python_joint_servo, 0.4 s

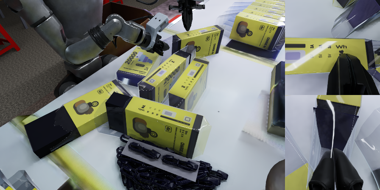R joints -39 10 42 -5 -9 61 28, 233 167 73, 27 79 -56, 95 -31 2, 0. L joints -9 70 15 -4 -37 54 -59, 263 250 122, 44 -53 -72, -59 -78 22, 0. Camera 567 -354 446, -48 53 -70, 78 63 -5
right.servo_j([-0.688, 0.172, 0.738, -0.086, -0.157, 1.068, 0.493])
right.gripper.move(0.000)
left.servo_j([-0.158, 1.219, 0.265, -0.067, -0.648, 0.951, -1.030])
left.gripper.move(0.000)

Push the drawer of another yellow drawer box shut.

right.servo_j([-0.687, 0.217, 0.746, -0.029, -0.168, 1.037, 0.450])
left.servo_j([-0.238, 1.225, 0.198, -0.014, -0.624, 0.935, -1.032])
